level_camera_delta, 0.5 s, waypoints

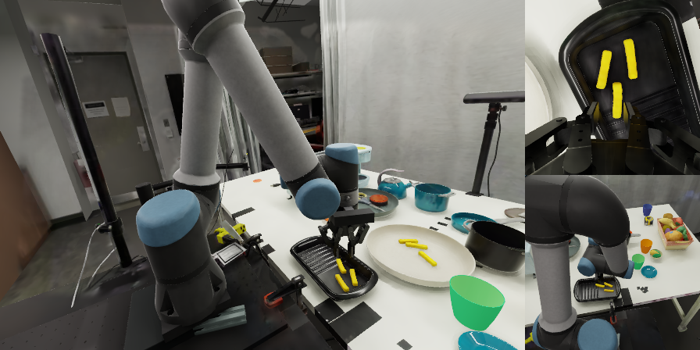R 174 416 509, -1 100 0, -100 -1 1, 30. Camera 478, -4 30 95, 99 14 0

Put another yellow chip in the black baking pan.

R700497491500491499499
